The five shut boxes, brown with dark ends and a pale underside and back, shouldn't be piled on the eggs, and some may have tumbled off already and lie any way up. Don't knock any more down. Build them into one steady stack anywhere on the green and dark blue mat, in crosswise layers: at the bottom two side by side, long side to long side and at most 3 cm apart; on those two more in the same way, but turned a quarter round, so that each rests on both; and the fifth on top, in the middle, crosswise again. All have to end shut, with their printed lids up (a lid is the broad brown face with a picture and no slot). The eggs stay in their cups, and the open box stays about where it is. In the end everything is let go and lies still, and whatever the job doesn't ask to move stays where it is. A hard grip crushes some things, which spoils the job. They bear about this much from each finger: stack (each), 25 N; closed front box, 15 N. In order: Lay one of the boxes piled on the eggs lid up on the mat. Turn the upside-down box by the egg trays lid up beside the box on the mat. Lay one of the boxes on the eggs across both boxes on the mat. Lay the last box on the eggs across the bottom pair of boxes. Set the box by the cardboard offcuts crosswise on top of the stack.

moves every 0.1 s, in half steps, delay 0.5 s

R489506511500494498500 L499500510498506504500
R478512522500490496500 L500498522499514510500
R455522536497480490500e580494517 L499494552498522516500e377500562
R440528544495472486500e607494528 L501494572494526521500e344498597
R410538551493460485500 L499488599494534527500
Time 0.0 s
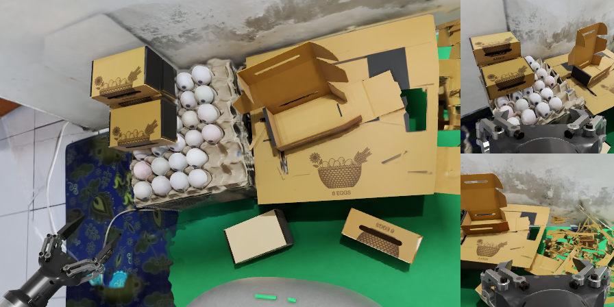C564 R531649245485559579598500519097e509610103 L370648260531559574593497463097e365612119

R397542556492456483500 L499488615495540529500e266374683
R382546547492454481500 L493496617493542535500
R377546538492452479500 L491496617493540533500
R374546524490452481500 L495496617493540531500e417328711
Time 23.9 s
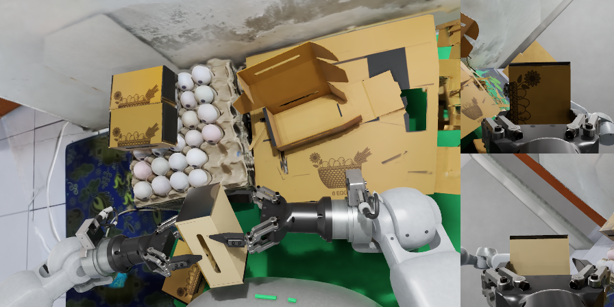C564 R428645260402478502486571569097e531638177 L427651254599503517514429431087e309592186

R531466493 L454522482490498521500
R524472498 L446524477489498529500
R512484499e535474509 L419532471485498538500
R506494499e536472515 L402540463482496542500
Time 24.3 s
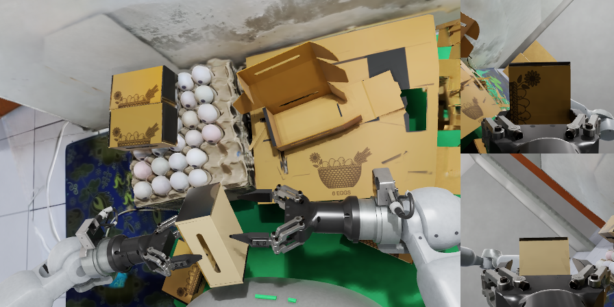C564 R439643261403477503485571569097e538635177 L427652254598504517515429432087e308591186

R499504494 L388548464484496544500
R500502496 L388552460484498542500
L384558461482498540500
Re519484510 L382558465484498540500
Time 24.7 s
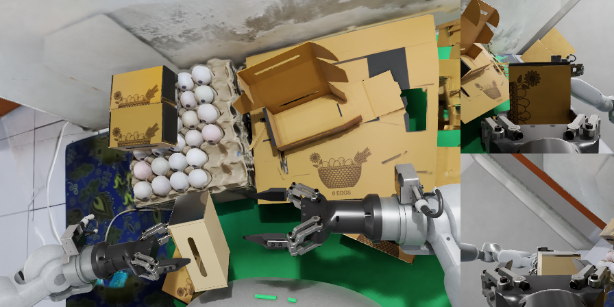C564 R446637261403477503486571569097e546630177 L413659250595526519532427439087e304572189

Re521482512 L381564469486496541500e520440542
R500504496 L379568473486496541500e518456539
L385570477488496541500
L384574481488494541500
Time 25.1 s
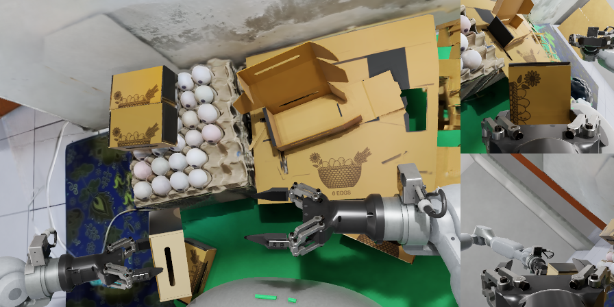C564 R446638260402478503486571569097e549627178 L392668244583552517553433447087e303549197

Re515486511 L392580482488494543500
Re517484512 L397590490488494547500
R500504498 L423594495490494545500
L440600504490494545500
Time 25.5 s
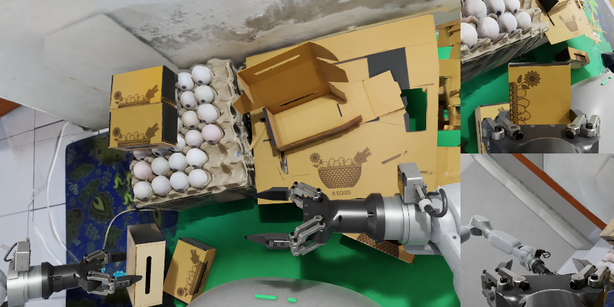C564 R446638260402479502486571569097e551625180 L368681238564576513572447456087e306539204

L475596514492492541500
L502592526495490537500
Re513488509 L529576535500492522500
Re513486509 L541562532501496510500e523584534
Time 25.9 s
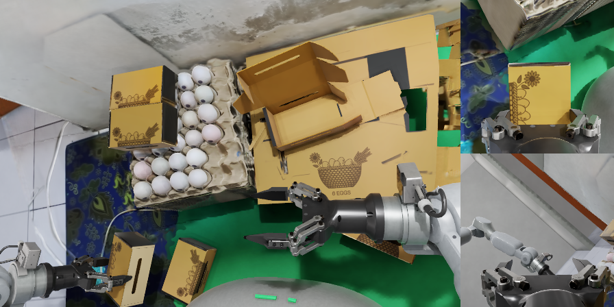C564 R446637260402478502486571569097e553624181 L345699235533594507588471463087e305545202

L520546516499500506500e514542541
L511538505
L500520502
L498506500
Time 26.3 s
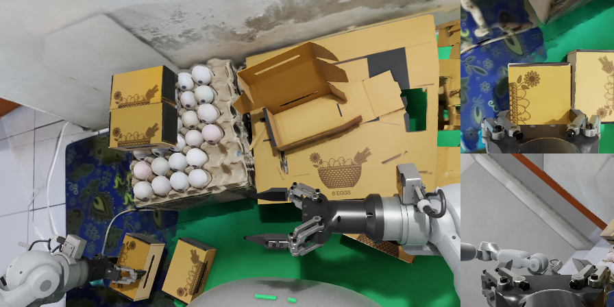C564 R446637260402478502486571569097e553623181 L340719236504600501595496469087e303576185

hold
hold
hold
hold
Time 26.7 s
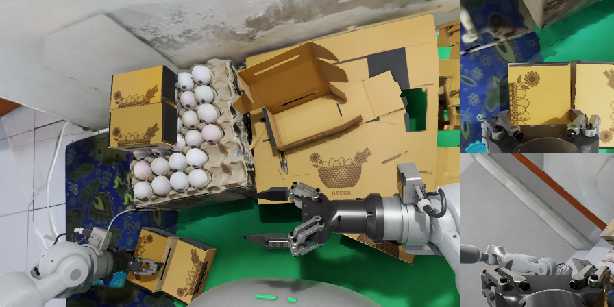C564 R446638260402478502486571569097e554622182 L344729239501600501595500470087e307587189

L498504504500502500500
L499508506500504500500
L499512506500506500500
L502514504e502500522
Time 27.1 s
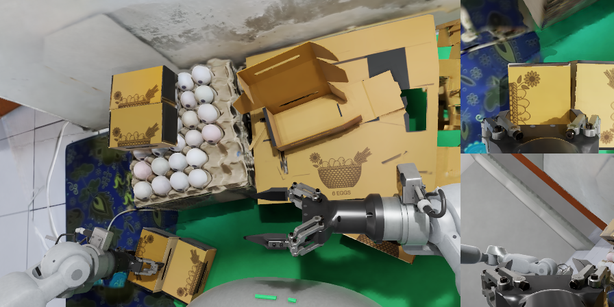C564 R446638260402478502486571569097e554622182 L344729239501600501595499470087e307587189

L500510504500502500500e500494526
L496508502
L496508500
L500510500
L504512502
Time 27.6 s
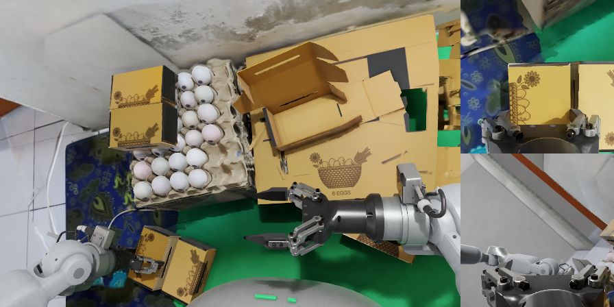C564 R446638260402478502486571569097e554622182 L344731240501600501594499467087e307588190

L502510502e502498520
L502510500e502494524
L498506498
L494502499
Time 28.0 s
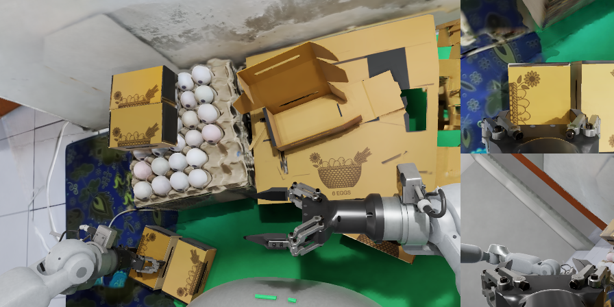C564 R446638260402478502486571569097e554622182 L343732240500600501594500466087e307588193

L500500500
hold
hold
hold
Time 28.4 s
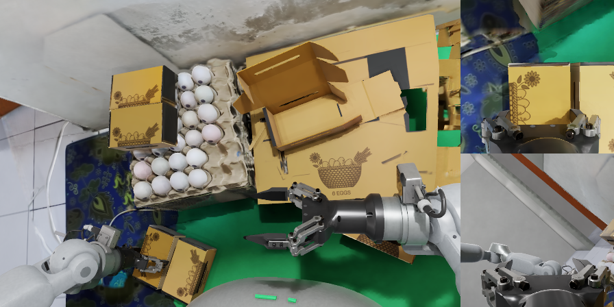C564 R446638260402478502486571569097e554622182 L344734241501600501594499466087e308588195

hold
L502500500500500498514
L502500500500500498510
L500500500500500500508
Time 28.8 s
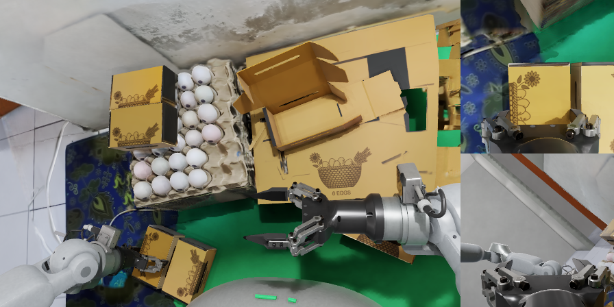C564 R446638260402478502486571569097e554622182 L344734241501600501594500466087e308588195

hold
hold
hold
hold
